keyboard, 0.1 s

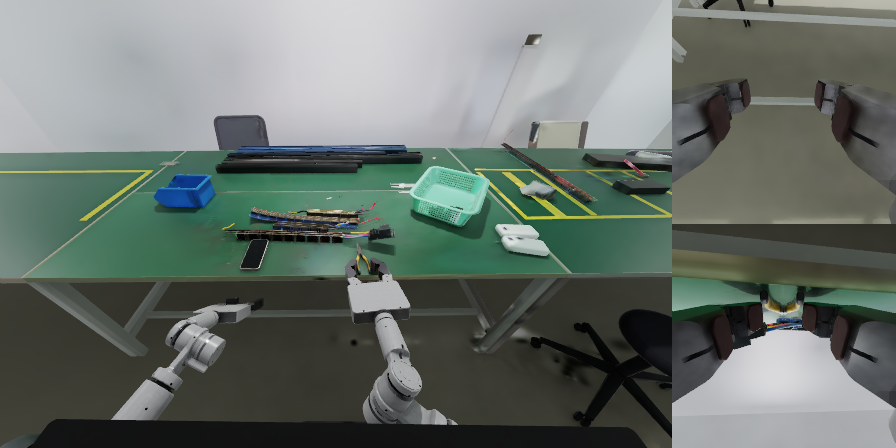R 100 658 571, -7 34 94, -100 0 -8, 50. L -401 935 580, 3 75 67, 100 -2 -2, 102. Base. Camera 683, 0 63 77, 100 0 0

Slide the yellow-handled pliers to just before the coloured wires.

R> d1 f1 w1 x1
